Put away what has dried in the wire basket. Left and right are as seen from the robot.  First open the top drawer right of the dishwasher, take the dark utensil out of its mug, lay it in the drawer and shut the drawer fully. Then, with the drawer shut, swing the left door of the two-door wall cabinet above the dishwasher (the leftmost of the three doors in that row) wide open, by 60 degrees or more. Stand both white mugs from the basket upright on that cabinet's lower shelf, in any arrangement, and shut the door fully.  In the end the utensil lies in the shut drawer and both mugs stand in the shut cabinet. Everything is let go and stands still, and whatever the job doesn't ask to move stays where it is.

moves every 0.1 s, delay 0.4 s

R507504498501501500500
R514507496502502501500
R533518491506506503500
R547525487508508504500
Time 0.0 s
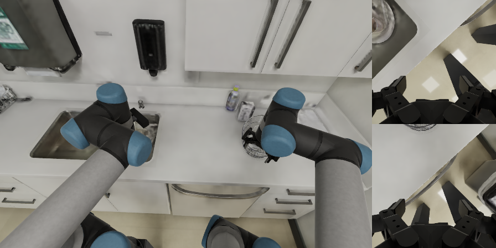C548 R576651345501600501571500429085 L449654348498600500571501430085

R561534483511510504500
R564535482511510504500
R567537481511511505500
R567537482511511506500
R567537482511511506500
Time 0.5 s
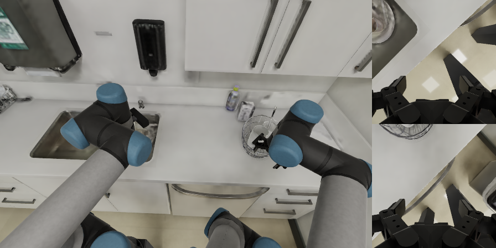C548 R591659341498599511564509424085 L449654348498600500571501430085

R567538482512511505500
R566538481512511505500
R565538482512511505500
R562540484511511506500
R560543485511511505500
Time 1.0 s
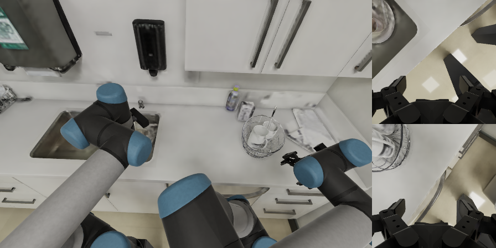C548 R623675333494595529549528417085 L449654348498600500571501430085

R555548488511511505500
R552550489512511505500
R546554493511511506500
R543556494511510506500
R538560497511510505500
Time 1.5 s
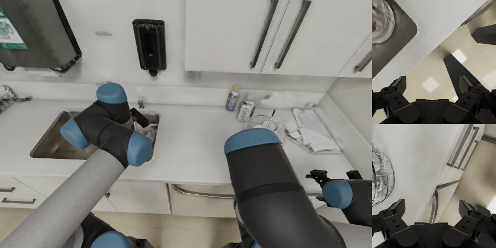C548 R649690327494589545534544417085 L449654348498600500571501430085

R536562498511510505500
R531566501511511505494
R528569503511510505494
R522568505510510505492
R519565506509509504500
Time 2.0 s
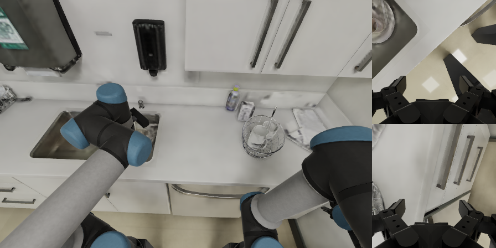C548 R670715325496579561516560422085 L449654348498600500571501430085

R512548505506507503500
R508534503505504502500
R503514501502502501500
R501506500
hold
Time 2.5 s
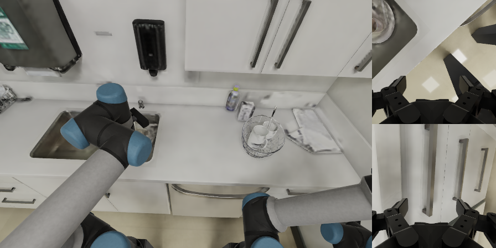C548 R682747327502568573500573432077 L449654348498600500571501430085

hold
hold
R499507507
R499513513
R500525527
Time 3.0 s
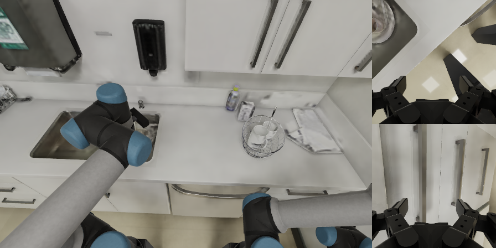C548 R683750327503567574498574433077 L449654348498600500571501430085

R500532535
R500531534
R499524526
R499516518
R499513515
R499507508
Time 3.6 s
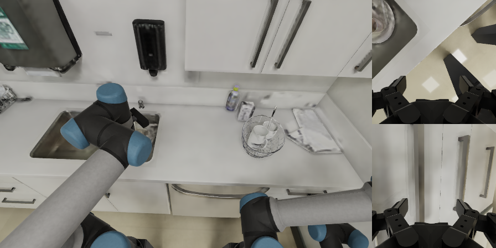C548 R684760338503567574498574433077 L449654348498600500571501430085

R499503504
R498501497
R498501492
R498501482
R498500475
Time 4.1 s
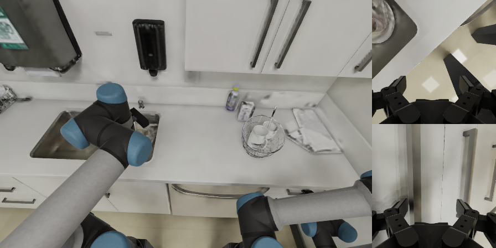C548 R684765343503567574498574433077 L449654348498600500571501430085

R498500460
R497500449
R497500440
R497500438
R497500437
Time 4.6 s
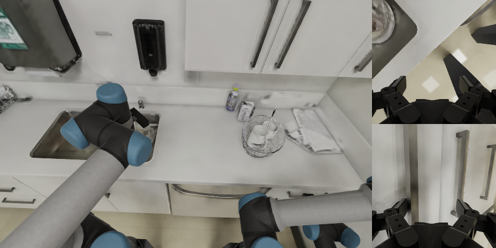C548 R683765335502567574498574433077 L449654348498600500571501430085

R496500437
R496500437
R496500437
R497500444
R498500451
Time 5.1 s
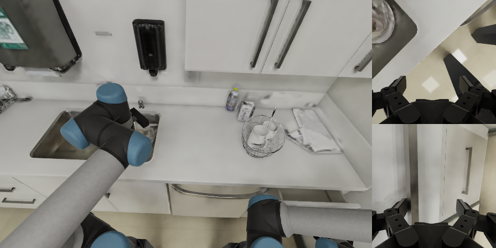C548 R683765308502567574498574433077 L449654348498600500571501430085

R498500467
R499499477
R499499490
R500499495
R500500499
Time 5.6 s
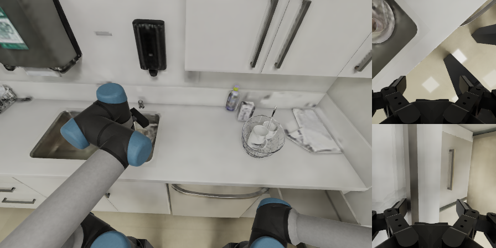C548 R682765284502567574498574433077 L449654348498600500571501430085

hold
R500493494
R499487489
R500472488
R499462490
R500444499
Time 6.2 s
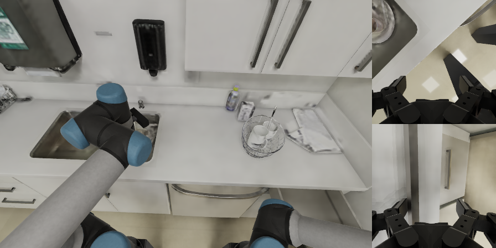C548 R682765281502567574498574433077 L449654348498600500571501430085

R499434507
R498429518500499499500
R497432523500499498500
R494437535499497494500
R491440543498496491500
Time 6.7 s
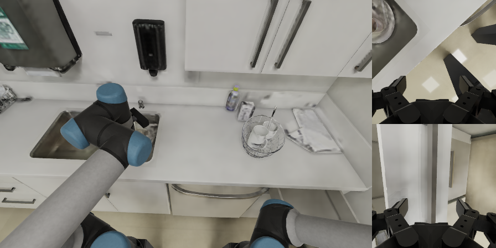C548 R682745278502567574498574433077 L449654348498600500571501430085

R488445554497494488500
R487447558497494487500
R486449562496494486500
R485449562496494485500
R484450562496494485500
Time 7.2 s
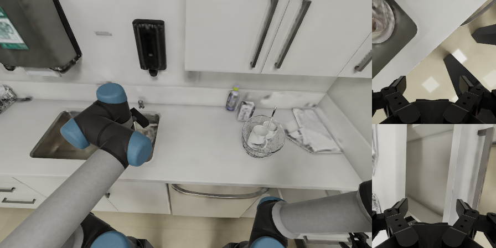C548 R679717294506569573509572431077 L449654348498600500571501430085

R484451562497493485500
R482455562497493486500
R480457563497492485500
R477461564496492485500
R475463564495491484500
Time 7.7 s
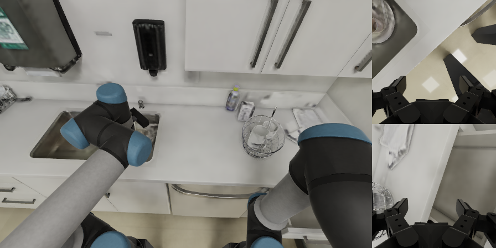C548 R673693321516570569532563429077 L449654348498600500571501430085

R473468565495490484500
R471469565495489483500
R469473566495488483500
R467475566495488482500
R465480567494488482500
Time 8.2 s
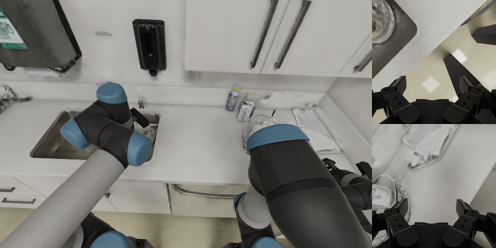C548 R664677346523570567553549431077 L449654348498600500571501430085

R463482568494487482500
R461484569493487482500
R460485569494486481500
R462487565494487482500
R464488561494487483500
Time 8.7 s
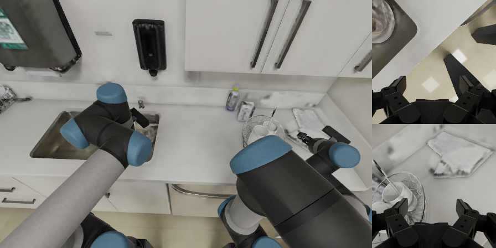C548 R649666376530568567576525440077 L449654348498600500571501430085

R474491545496491488500
R482494531497494492500
R493499513499497497500
R496500507
R499501501
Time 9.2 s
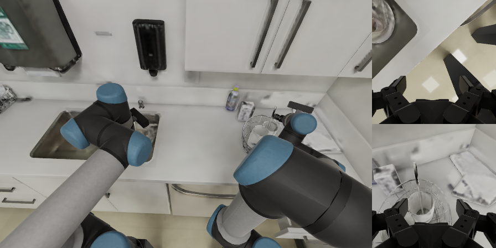C548 R631658407536565567590495457077 L449654348498600500571501430085

R499501501
R499502501
R499502501
hold
hold
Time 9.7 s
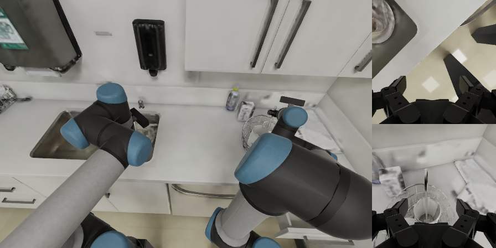C548 R629658410536564568591492459077 L449654348498600500571501430085

hold
R502507507502500499492
R504513514505500498492
R507525528509500496477
R509533536512500496484
R511538542513500496469
R512537541513500496483
R510529534509500497478
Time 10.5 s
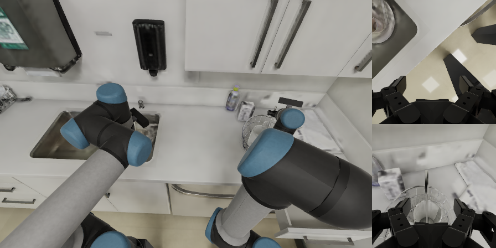C548 R630662414537560571591492459068 L449654348498600500571501430085

R509523527506500498489
R508513519502500499491
R507511516
R504504509500500500469
R502502504500500500472
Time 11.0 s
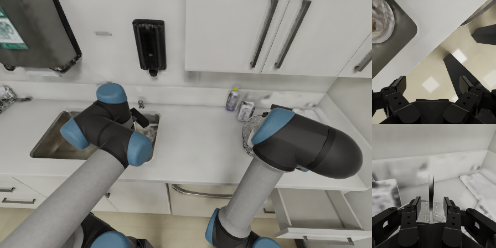C548 R635676431540545580590494458032 L449654348498600500571501430085

R500499500500500500473
R500498501500500500489
R501498501500500500490
R501498500500500500491
R500499500500500500491
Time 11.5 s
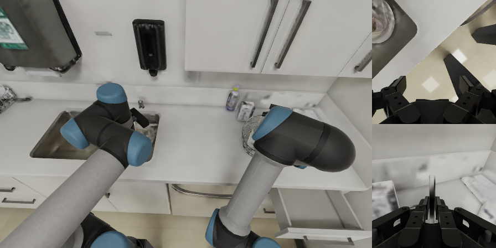C548 R637679435540544580590494458010 L449654348498600500571501430085

hold
R500493500
R501487500
R501471501501500500491
R501459502502500499491
R501444501503500499491
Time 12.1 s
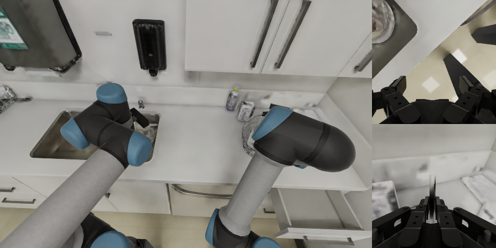C548 R637678435540544580591494458010 L449654348498600500571501430085

R501438501503500499491
R501429500504500499491
R501424500505500498491
R506436489503503501491
R511451480501505504491
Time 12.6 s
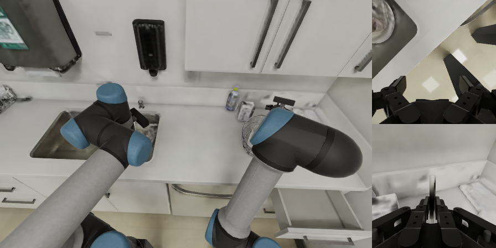C548 R637660436540542581591494458010 L449654348498600500571501430085

R522485459496510510491
R530508446494514514491
R536527434491517517491
R537530432491518517491
R537532430490517518491
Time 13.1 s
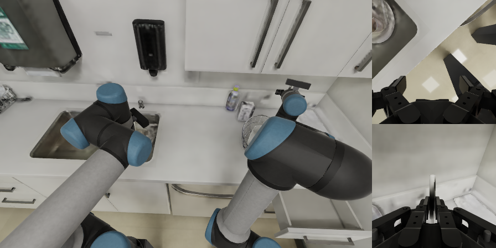C548 R640636430543542580588499453010 L449654348498600500571501430085

R537532430490518518491
R536532431490517518491
R536532431490518518491
R536533430490517518491
R536532430490518518491
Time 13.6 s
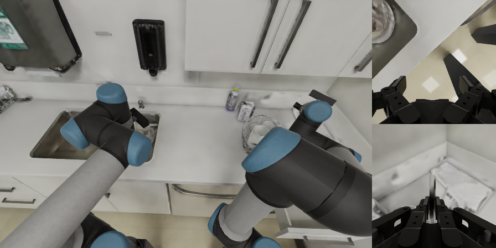C548 R657650400547565559571512431010 L449654348498600500571501430085

R535533431490517518491
R534533433490517518491
R533536436491516517491
R532540439491516515491
R530545444492515514491
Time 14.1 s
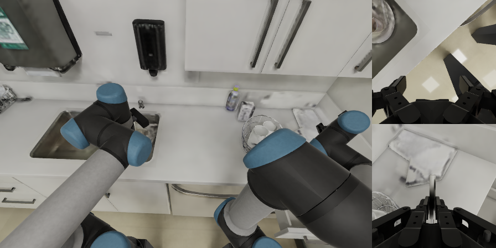C548 R674664369539585535545515412010 L449654348498600500571501430085

R528548448492514514491
R525553453493513513491
R523556456493512512491
R521562461494511510491
R520565464495510510491
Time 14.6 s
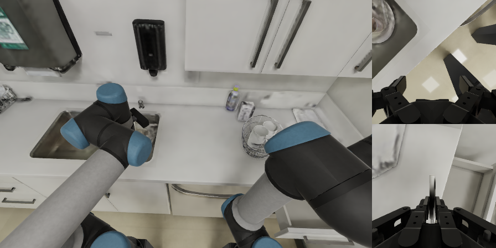C548 R686681345524596516522511403010 L449654348498600500571501430085

R517567470496508508491
R514566474496507507491
R509550483497505504491
R506536489498504503491
R503515495
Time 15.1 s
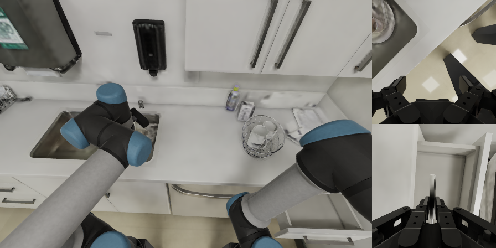C548 R697710326507600503502503400010 L449654348498600500571501430085

R501508497
hold
hold
R500508499
R500516499
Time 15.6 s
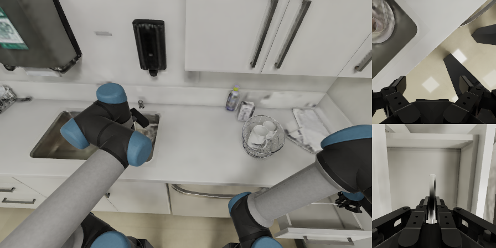C548 R700725321503600500497500400010 L449654348498600500571501430085

R500536499
R500550499
R499562499
R499564498
R498559498
R498553498
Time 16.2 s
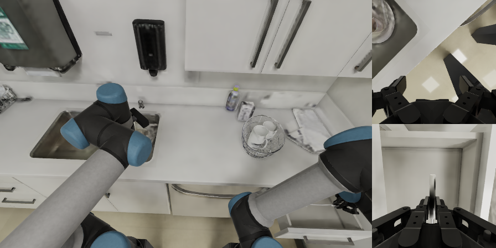C548 R700735321503600500497500400010 L449654348498600500571501430085

R499539499
R500531500
R501521500
R500517500
R500509499500500500525
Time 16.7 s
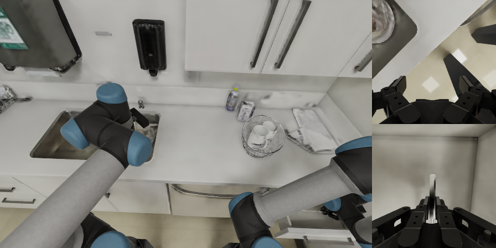C548 R700758321503600500497500400010 L449654348498600500571501430085

R500503499500500500525
R501500500500500500525
R500500500500500500514
hold
hold
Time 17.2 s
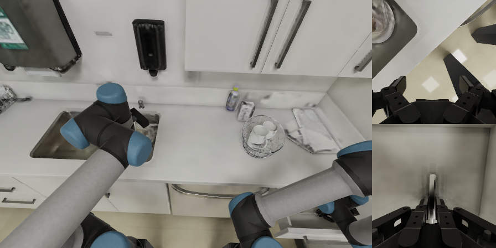C548 R700767321503600500497500400015 L449654348498600500571501430085

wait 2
R500491500
R500483500
R500460500501500500494
R499445499501500500494
R499429498504500500479
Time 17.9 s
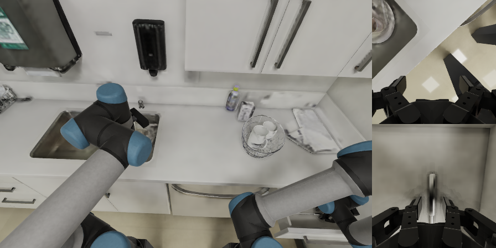C548 R700766321503600500497500400034 L449654348498600500571501430085

R498427497505500500485
R496434489510500500473 L507496503502500498500
R494443482512500500486 L513492506503501496500
R491463464519500500487 L530480514508501490500
R489476453523500500500 L543471520511502486500
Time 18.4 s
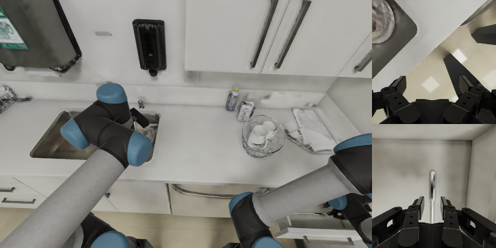C548 R700745320503600503497503400021 L449654348498600500571501430085

R486492439529499500500 L556463526514502482500
R486498434531499499500 L558461527515503481500
R485504431532500499499 L560459528515503481500
R486506433531500499499 L560459528516503481500
R486519447526500500499 L560459528515503481500
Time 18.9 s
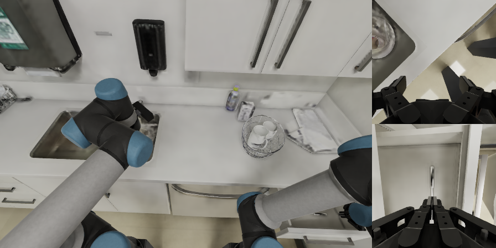C548 R696725304502594533497533406001 L463645355513598512570499429085

R488530459521500500499 L559460527515503481500
R490549480512500500499 L559460527515503481500
R492559491506500500499 L560460527515503481500
R493563503 L560459527515503480500
R494557505 L560460527515503481500
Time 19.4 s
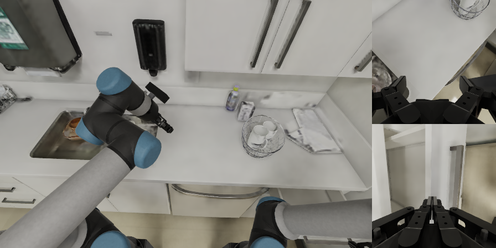C548 R691730279502573568498568427001 L487629366539586532567497425085

R496539508 L559460527515503481495
R498525510 L560460527515503481495
R500510511 L559459526515503481495
R499505511 L560459526515502481500
R499500510 L559459526515502481500
